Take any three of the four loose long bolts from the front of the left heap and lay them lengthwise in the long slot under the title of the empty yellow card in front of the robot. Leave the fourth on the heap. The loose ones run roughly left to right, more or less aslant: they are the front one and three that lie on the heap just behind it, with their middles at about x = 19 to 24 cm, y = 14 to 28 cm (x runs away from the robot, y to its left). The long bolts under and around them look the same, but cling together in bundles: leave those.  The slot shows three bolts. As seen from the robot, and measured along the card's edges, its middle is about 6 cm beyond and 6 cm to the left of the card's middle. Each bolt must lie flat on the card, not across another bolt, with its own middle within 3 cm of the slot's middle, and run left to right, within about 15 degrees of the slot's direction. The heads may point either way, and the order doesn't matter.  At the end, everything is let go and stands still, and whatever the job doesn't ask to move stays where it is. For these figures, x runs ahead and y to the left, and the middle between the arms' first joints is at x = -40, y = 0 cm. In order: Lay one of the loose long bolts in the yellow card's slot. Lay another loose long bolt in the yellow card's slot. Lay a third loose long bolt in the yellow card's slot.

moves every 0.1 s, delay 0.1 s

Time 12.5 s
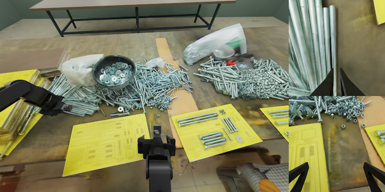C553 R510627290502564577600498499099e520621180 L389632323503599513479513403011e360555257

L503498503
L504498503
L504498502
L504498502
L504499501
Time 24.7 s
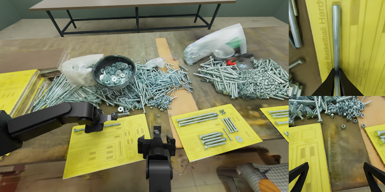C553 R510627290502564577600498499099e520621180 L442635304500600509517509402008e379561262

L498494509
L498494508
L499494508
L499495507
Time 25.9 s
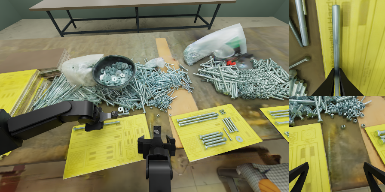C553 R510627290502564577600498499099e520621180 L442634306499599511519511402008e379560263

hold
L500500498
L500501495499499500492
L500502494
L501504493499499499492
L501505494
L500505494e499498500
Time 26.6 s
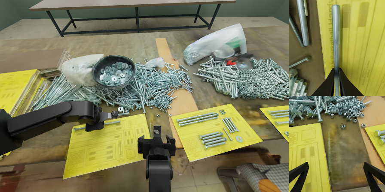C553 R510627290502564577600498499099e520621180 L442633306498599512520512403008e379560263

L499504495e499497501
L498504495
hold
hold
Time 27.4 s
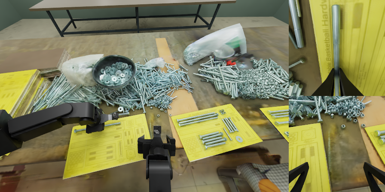C553 R510627290502564577600498499099e520621180 L443634304499599510520510403008e380560263

L498500501
hold
hold
L499500500500500500514
L499500500500500500507
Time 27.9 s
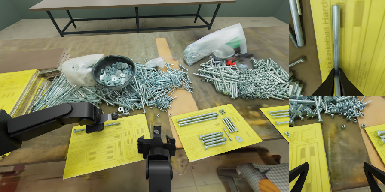C553 R510627290502564577600498499099e520621180 L443634304499599510520510403009e379559263

L499500500500500500506
hold
hold
hold
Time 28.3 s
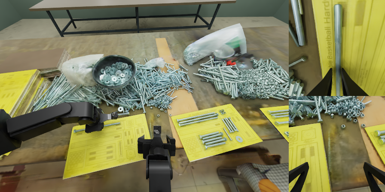C553 R510627290502564577600498499099e520621180 L442634305499599511521511403016e379559263

L500492499
L500484499
L495470506502501500500
L491461511502503500500
L481470519503506499500e486470503
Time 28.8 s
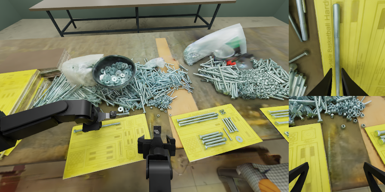C553 R510627290502564577600498499099e520621180 L441628304498600510519510402016e377556263

L474484524504509499500e487474502
L464496524504509502500
L472502519503503502500
L472501519502503502500
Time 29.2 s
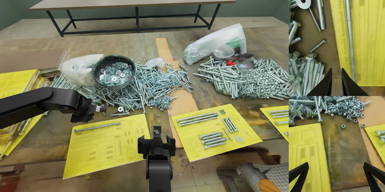C553 R510627290502564577600498499099e520621180 L433621311502599514506514401016e372547264

L473498522503508501500
L464497527504506502500
L469498522503502502500
L471499520502503502500
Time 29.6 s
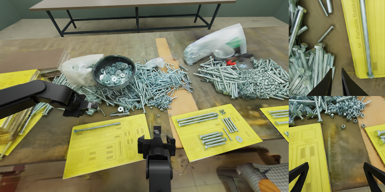C553 R510627290502564577600498499099e520621180 L425621317504598517495517402016e370544264

L472499521503507501500
L466497526503507501500
L472496520502503502500
L471498520502502502500
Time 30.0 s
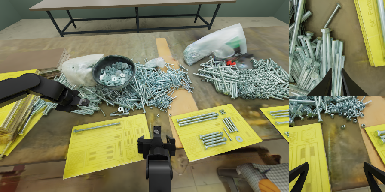C553 R510627290502564577600498499099e520621180 L414620325506598520483520403016e369540264

L472500521503507501500
L468499523503506502500
L481497516502503502500
L488504513501502502500
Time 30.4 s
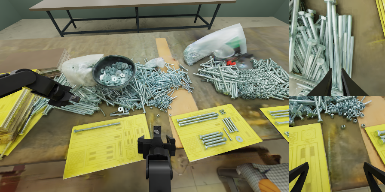C553 R510627290502564577600498499099e520621180 L402620332507597522475523406016e370537264

L495511511501503500500
L496513511501502502500
L499509507
L504510504
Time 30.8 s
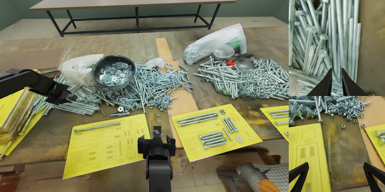C553 R510627290502564577600498499099e520621180 L398622335508597523473525407016e373536265

L506511503
L507514502
L507516499
L506516498
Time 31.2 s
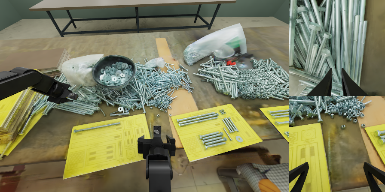C553 R510627290502564577600498499099e520621180 L398623338507597524473526407016e376537266

L505515498
L506515500
L507513498
L507511497
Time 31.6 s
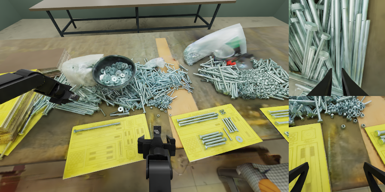C553 R510627290502564577600498499099e520621180 L398626338507597524473525407016e378538267

L506509497
L506508497
L506508497
L507508497
L505506498
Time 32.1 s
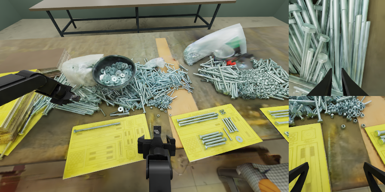C553 R510627290502564577600498499099e520621180 L398627338507597524472525407016e379539267

L503503499
hold
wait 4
L500504501
L500508503
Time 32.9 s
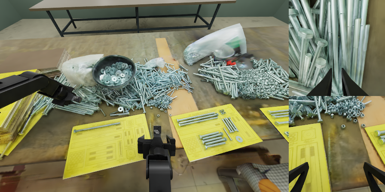C553 R510627290502564577600498499099e520621180 L399628338507597523472524407016e380540267

L500507502
L500506501
L499505502
L499505502
